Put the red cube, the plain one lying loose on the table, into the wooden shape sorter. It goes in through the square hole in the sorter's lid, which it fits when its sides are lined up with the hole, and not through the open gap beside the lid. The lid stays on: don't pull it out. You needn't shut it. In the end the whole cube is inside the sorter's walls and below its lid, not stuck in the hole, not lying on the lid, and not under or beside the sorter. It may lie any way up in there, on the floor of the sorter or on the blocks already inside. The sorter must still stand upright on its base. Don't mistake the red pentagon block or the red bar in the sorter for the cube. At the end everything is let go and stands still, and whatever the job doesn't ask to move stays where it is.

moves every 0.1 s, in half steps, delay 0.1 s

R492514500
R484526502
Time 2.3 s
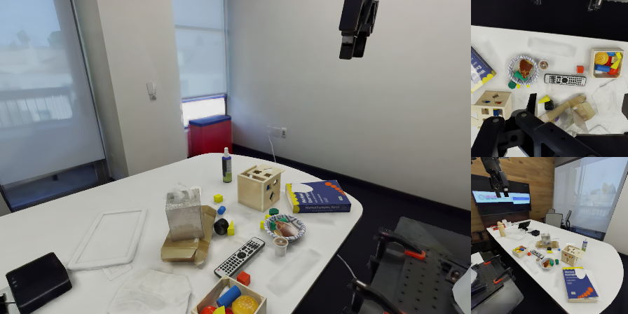C522 R555504382496600507441503420087e646454297

R470552502
R456570505
R454572503
R450576501498502502493
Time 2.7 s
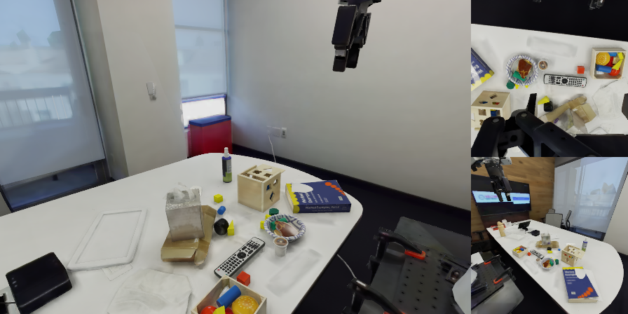C522 R551513383496600507442504419087e644452299

R448578499498504502493
R444582501498504502494
R454564499
R454566499
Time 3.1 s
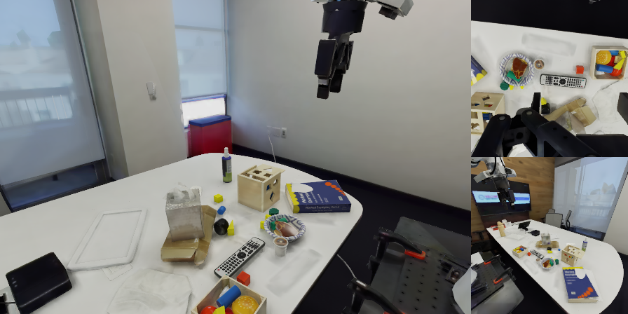C522 R545524384497600507442504419080e640449302

R450568499
R446576501
R456562499
R454566499498504502493
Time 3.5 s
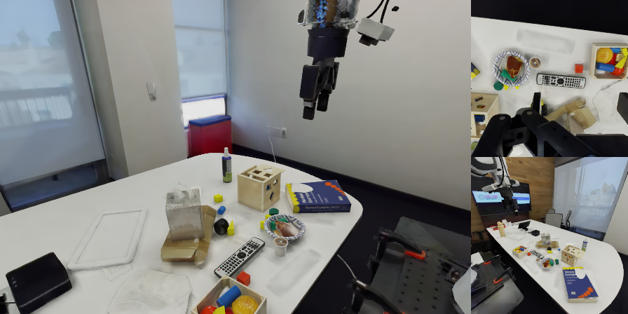C522 R540533384497600507442504419080e635446306

R450570499498506502493
R444578501498506504495
R454564499
R454568499
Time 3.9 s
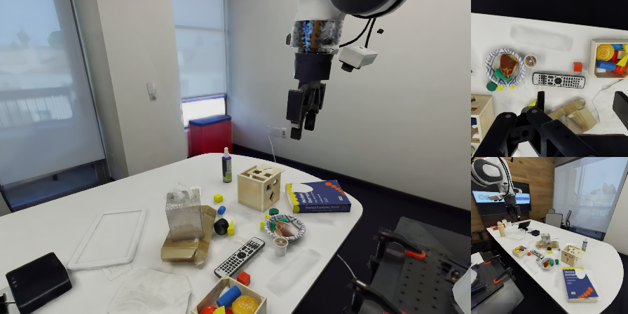C522 R534543385497600506441503419073e628443311

R452570501
R446578501
R454564499
R452568499496504500493
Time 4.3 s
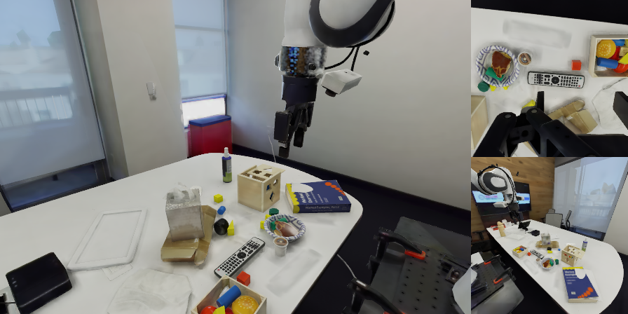C522 R528553386496600506441503420073e620441318

R450570501498504502493
R442576503498504502495
R450560503
R448564505
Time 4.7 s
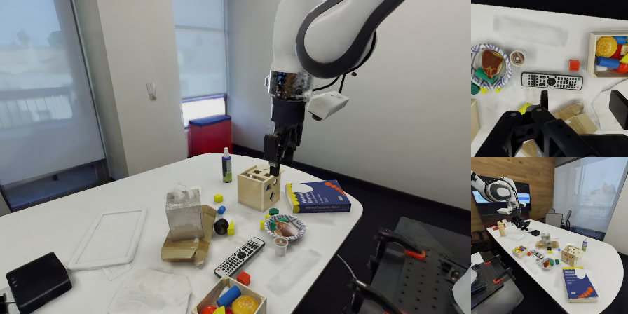C522 R523564386496600505440502420066e611440325

R444568507
R440576509
R450562509500504500500
R452568511500504500493
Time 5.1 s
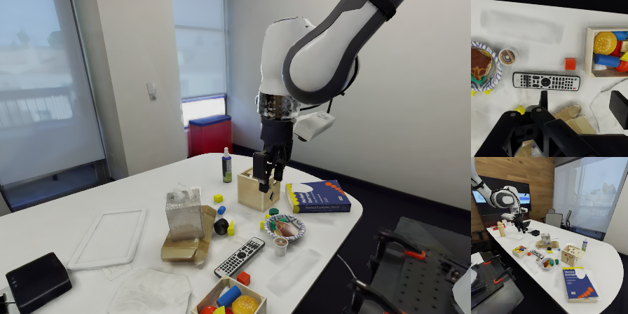C522 R517574385496600504440501420067e601440332

R450572513500504500493
R448582513500502500494
R456566509
R456572509
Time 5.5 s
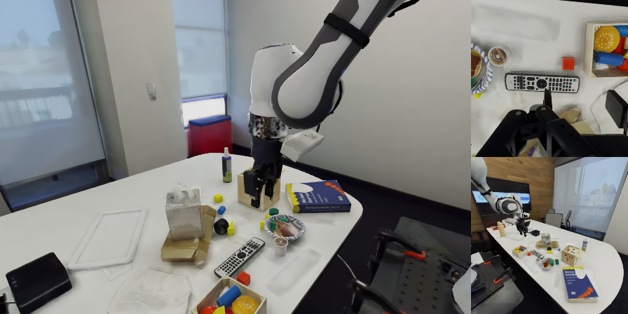C522 R512585386496600503439500421059e591443340

R456576509
R456584509
R462570509
R466576513502504500493
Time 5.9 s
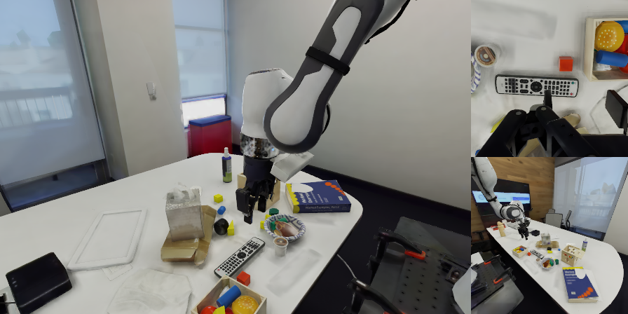C522 R508596386496600503439500421059e582448347

R466580515502504500493
R466588515502502500495
R470572512
R472578512
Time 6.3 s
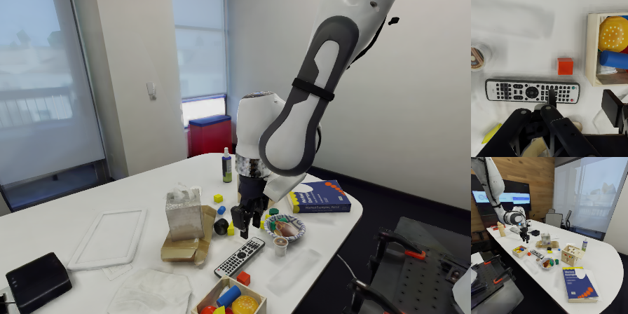C522 R505608386496600502439499421052e573454353

R474582512
R474584512
R478572510
R480566510504502502495
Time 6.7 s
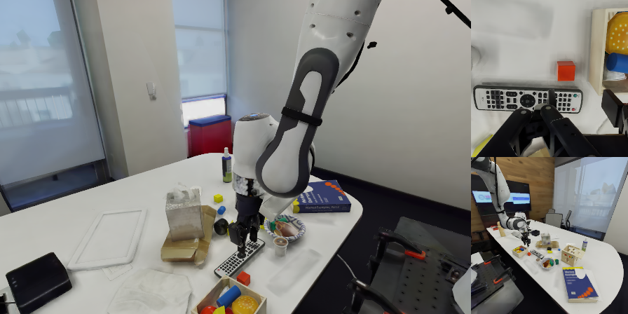C522 R503619387497600502439499421052e565462358

R482556512504502502495
R484548512
R484540510
R486532510
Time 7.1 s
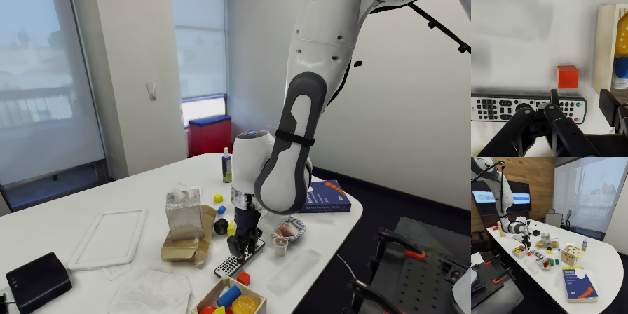C522 R502628387497600502438499421047e559468360

R486522510
R488518510
R488516510
R490516508
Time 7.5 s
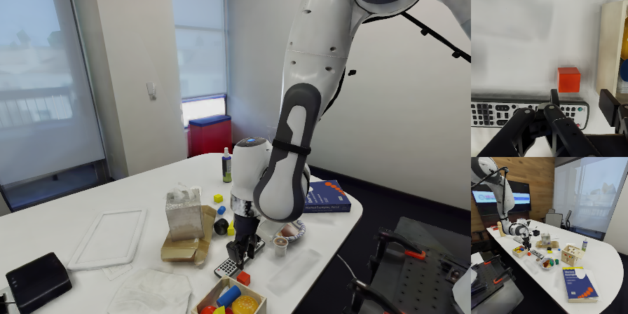C522 R502632387497600502438499421047e556472362

R490518508
R490516506
R490512508
R490506508
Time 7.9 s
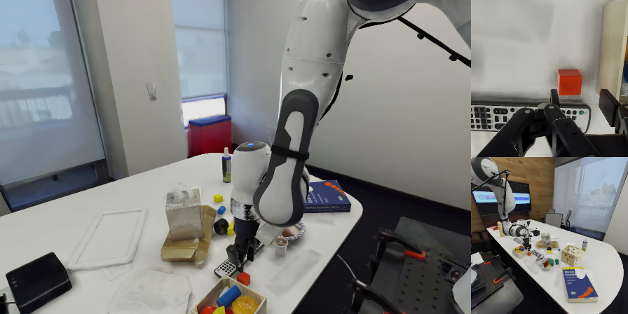C522 R501635387497600502438499421047e555474362

R492500508
R492498508
R492498508
R494498506
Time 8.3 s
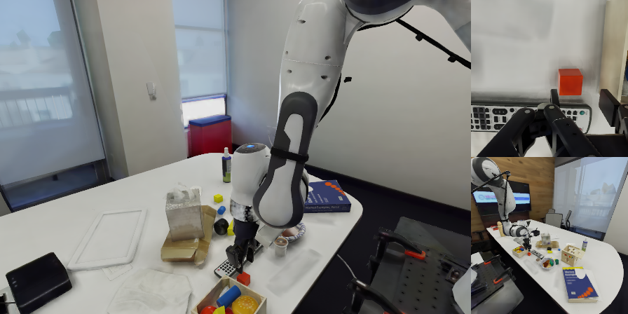C522 R501635387496600502438500421047e555474362

R496498502
R498500500
hold
hold
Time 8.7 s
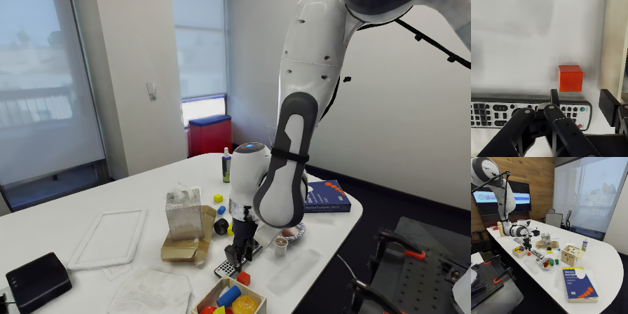C522 R500635388496600503438500422047e554475362

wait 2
R500512502
R498524504
R498540506500498500495
R498548506500498500495
R498550504
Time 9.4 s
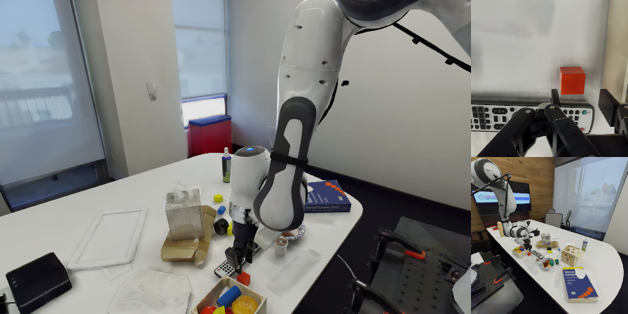C522 R501639388496600503438500422042e553477363

R496544504
R496536502
R494528502
R496522502
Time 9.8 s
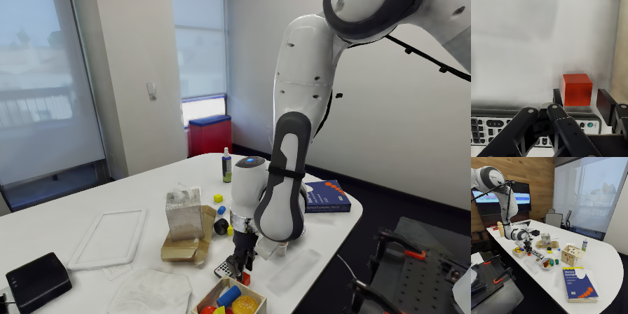C522 R501644388496600503438500421042e550482364

R496516502
R498516502
R498516502
R498514502
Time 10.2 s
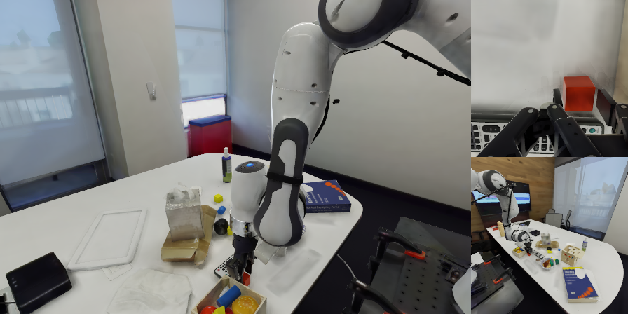C522 R500647389496600503438500421042e549484364

R498510502
R498506500
hold
hold
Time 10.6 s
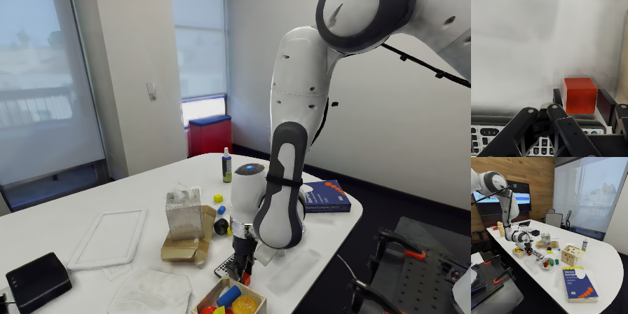C522 R500648389496600503438500421042e548486365

hold
R500502500500498500460
R500502500498498500460
R502502500498498500460
R502502500498498500469
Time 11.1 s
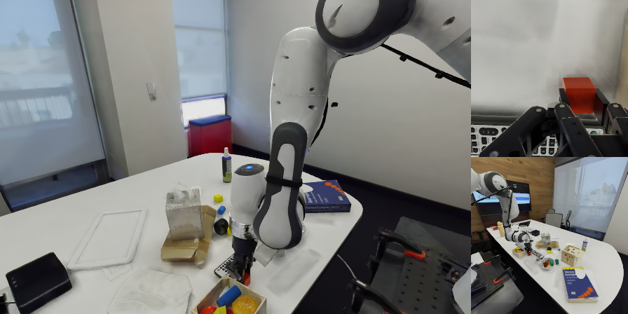C522 R500648389496600503438500421029e548486365

R502502500498498500470
R502502500498498500470
hold
hold
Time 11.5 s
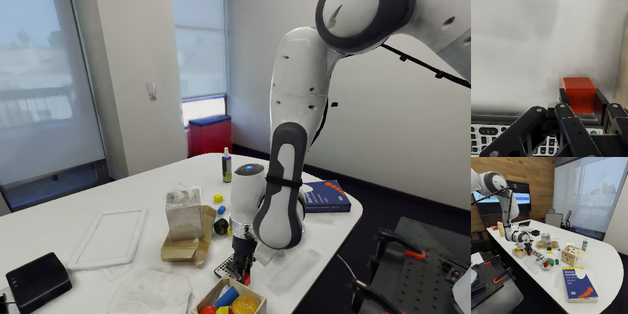C522 R500648389496600503439500421029e548486365

hold
hold
R502486500
R502470500
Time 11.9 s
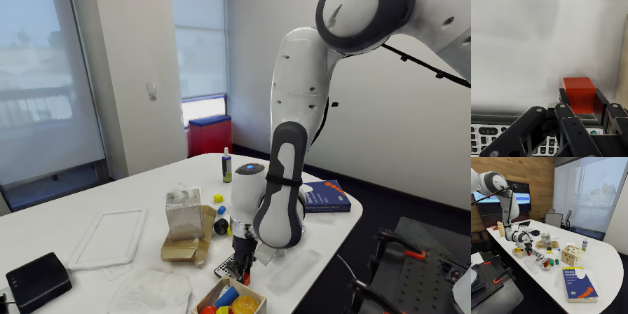C522 R500648389495600503439499421029e549486365

R502434500
R502396500
R506352500
R514320498
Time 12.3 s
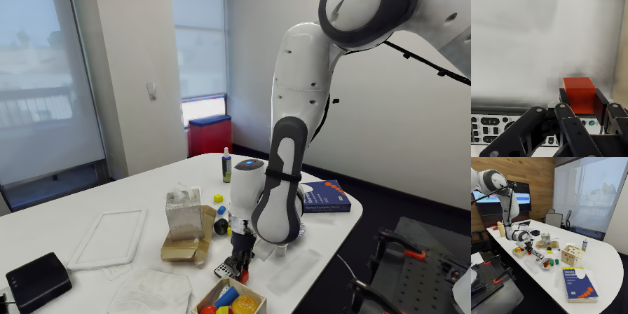C522 R498644390494600503439499421029e551483365

R522348492
R534348503
R542350513500502494490
R549356545
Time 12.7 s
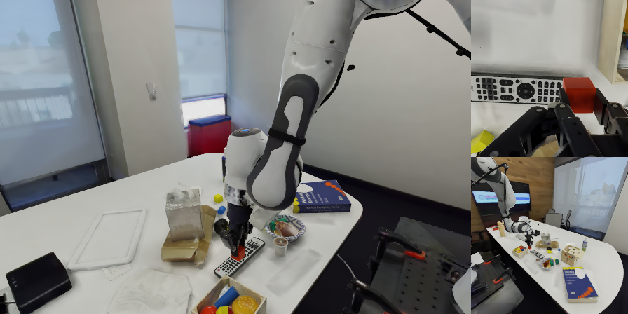C522 R497623394495600503440499420029e562467363

R553358571
R553388579
R551418577498504498490
R545444569
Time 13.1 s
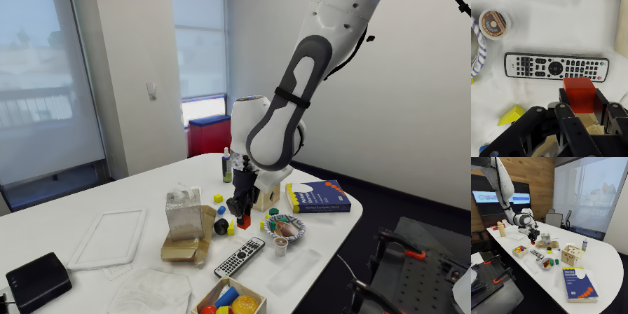C522 R502608407496600505439501421029e571460362

R529464542
R521474542
R517478550
R519480564
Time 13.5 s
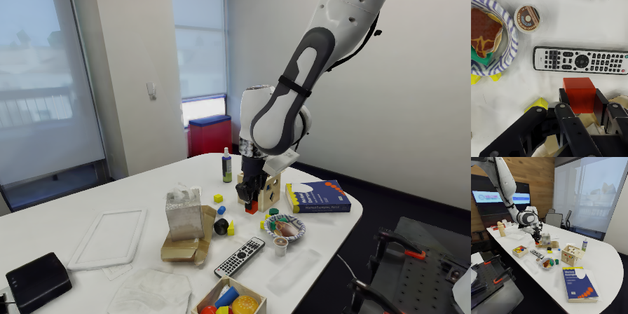C522 R509605419496600505439502421029e576458365

R513484552
R513490558494504500490
R511494562494504500490
R513496572494504500490
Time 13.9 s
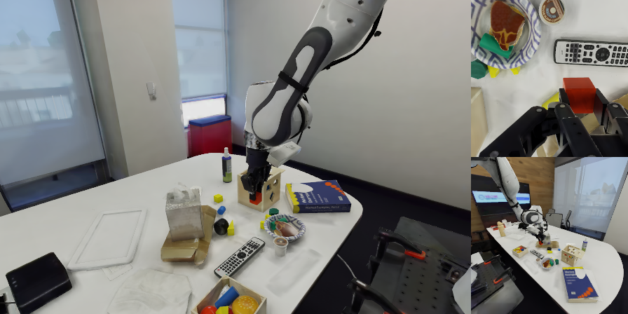C522 R512603430496600505438502421029e578460369

R507496556
R507496560
R507494564
R509494574
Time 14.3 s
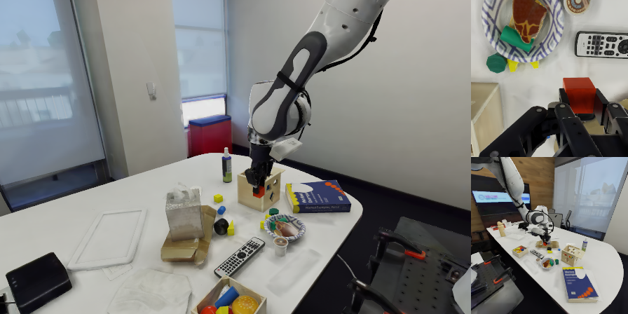C522 R515604440497600504438501422029e579462373

R507492558
R509494562
R509494566
R509494576
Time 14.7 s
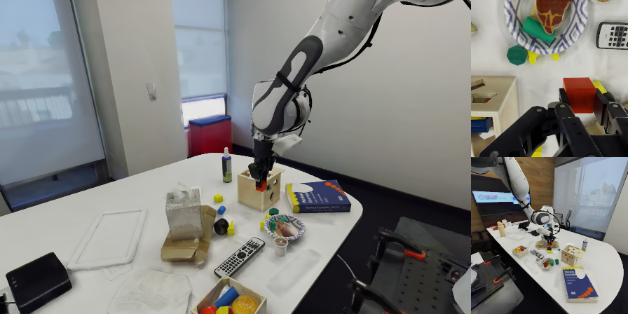C522 R519604451497600504438501422029e580466378

R505492562
R505494564
R505494568496504502490
R507494578
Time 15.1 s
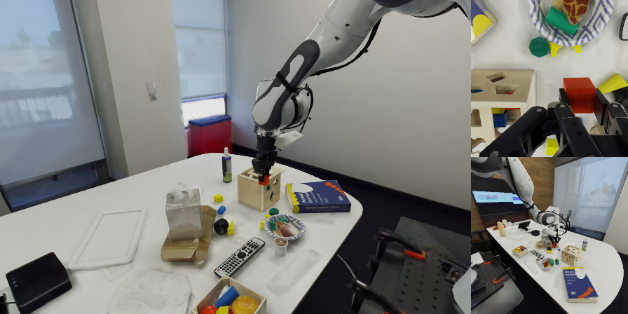C522 R522604462497600504437501422029e581470382

R503492562
R503494566
R503494570
R503492580
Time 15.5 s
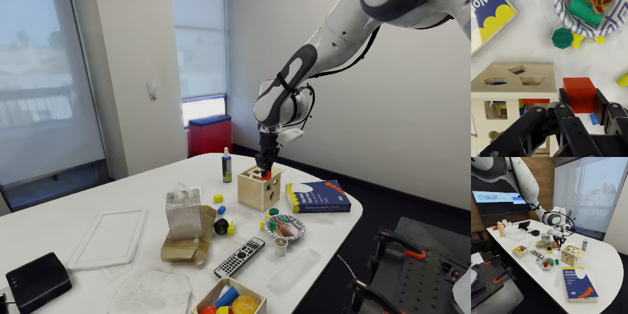C522 R526605473497600504437501423029e582475387

R499492564
R499494568
R499496572
R499496576
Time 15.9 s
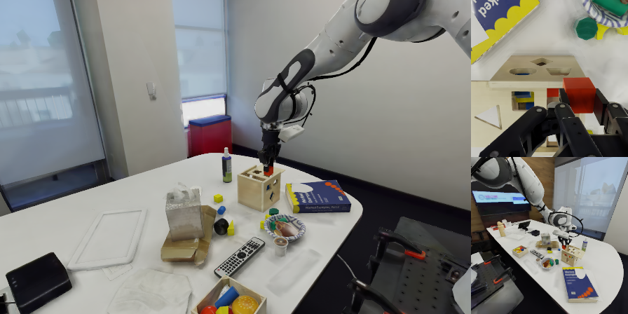C522 R529605485497600504436501423029e583481392

R497496564
R493500556
R489502546
R485502540
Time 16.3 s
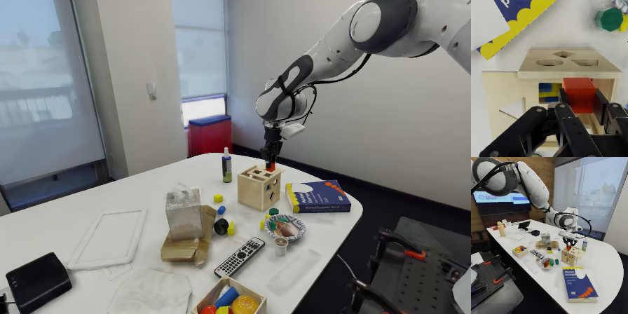C522 R533606495497600504436501423029e583488396

R485502534
R482498528
R482494520
R482494514
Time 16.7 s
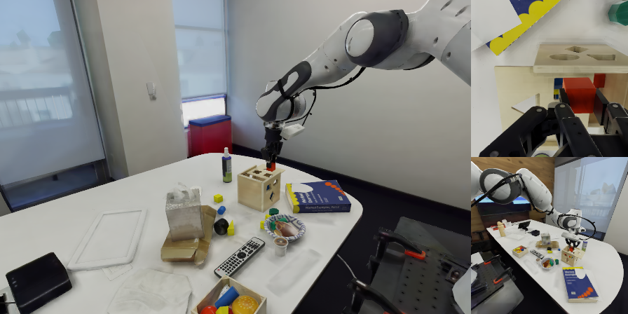C522 R534608501497600504436501423029e583495399

R482494512
R482494510
R482496510
R482494508
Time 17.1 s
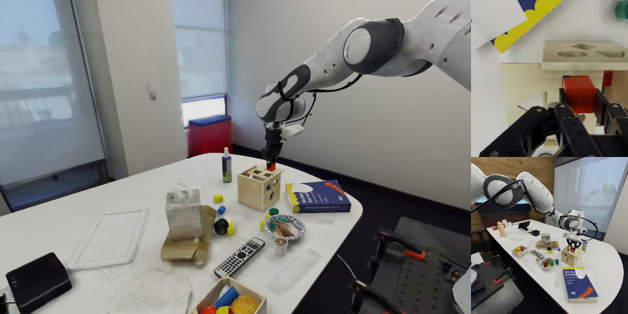C522 R534610503497600504436501423029e583498400

R480492502
R480488498
R478486494
R478484494
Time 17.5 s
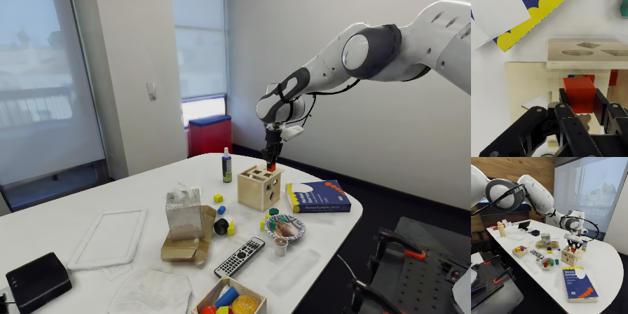C522 R535611505497600504436501423029e583501401

R478482492
R482484494
R488490494
R494494496
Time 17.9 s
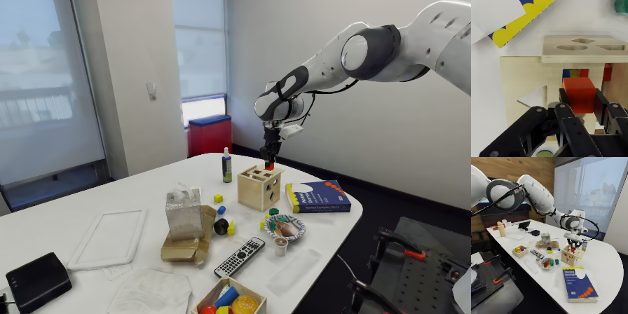C522 R532609504495600503436499423029e583501400

R500498496
R504498498
R506498498
R504498498
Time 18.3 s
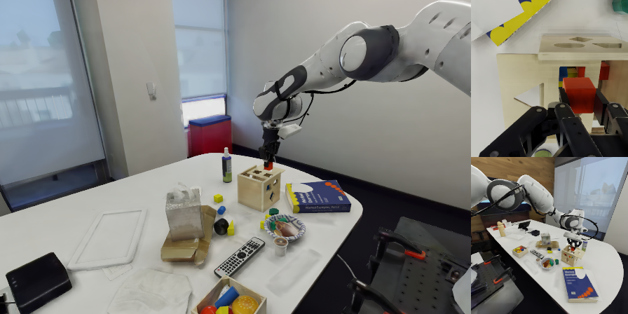C522 R532609504496600503436499423029e582501400

hold
hold
hold
hold
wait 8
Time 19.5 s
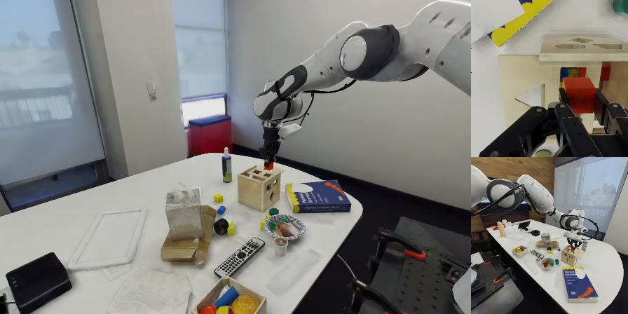C522 R532609504496600503436500423029e582500400

hold
hold
hold
hold
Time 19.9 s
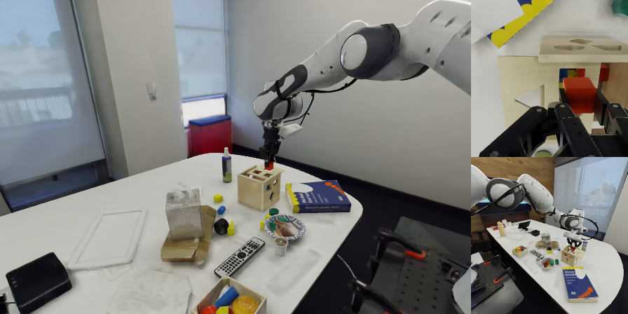C522 R532609504496600502436499423029e582500400

R498504502
R498508502
R498512502
R498516502
R498520502
R496522504502502500490
R496524506
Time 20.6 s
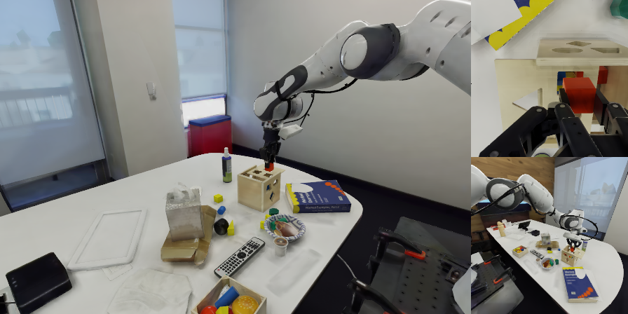C522 R532610503496600501436499423029e582500400

R494524508
R494524512
R494526514
R492526516506502502490
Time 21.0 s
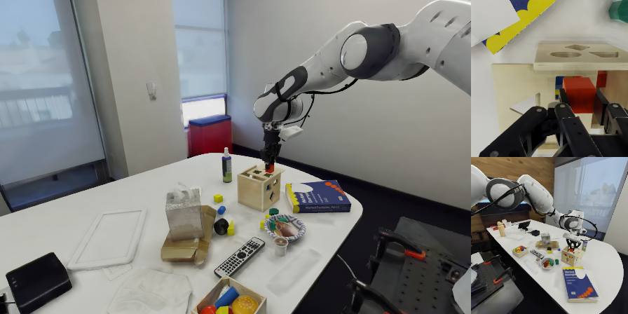C522 R533611502497600501436498423029e582500400

R492526516506502502490
R492526516506502502490
R492524516
R492520516
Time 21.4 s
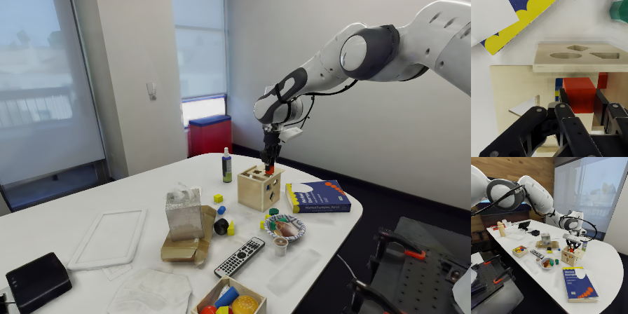C522 R533612501497600501436498423029e582501400

R492518516
R492518516
R492516516
R494516514
